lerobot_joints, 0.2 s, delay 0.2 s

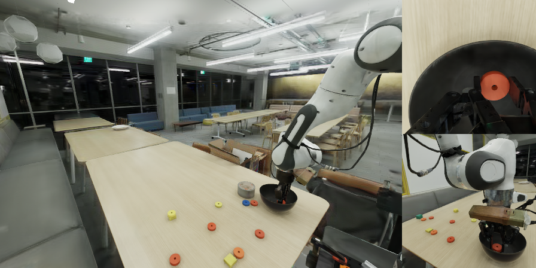R joints -10 10 -15 -150 8 160 -31, 386 -191 40, -1 0 -100, 2 100 0, 36. Camera 168 558 547, 70 -68 -24, -70 -72 -1
{"j1.pos": -10.3, "j2.pos": 10.0, "j3.pos": -14.8, "j4.pos": -150.1, "j5.pos": 7.6, "j6.pos": 160.2, "j7.pos": -30.8, "grip.pos": 43}

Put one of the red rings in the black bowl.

{"j1.pos": -10.5, "j2.pos": 12.3, "j3.pos": -14.0, "j4.pos": -148.7, "j5.pos": 9.0, "j6.pos": 161.1, "j7.pos": -31.9, "grip.pos": 0}
